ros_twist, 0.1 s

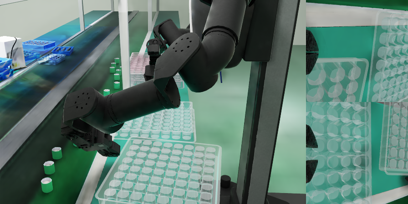R 235 -48 76, 2 60 -80, 100 -3 0, 20. L 336 275 34, -31 -60 -74, -95 14 28, 0. Camera 160 1155 582, 6 -92 -38, -100 -6 0

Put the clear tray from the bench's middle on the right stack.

right_twist: {linear: {x: 0.009, y: 0.087, z: -0.071}, angular: {x: 0.00, y: 0.00, z: 0.00}}
right_gripper: {position: 0.019}
left_twist: {linear: {x: 0.000, y: 0.000, z: 0.000}, angular: {x: 0.00, y: 0.00, z: 0.00}}
left_gripper: {position: 0.000}
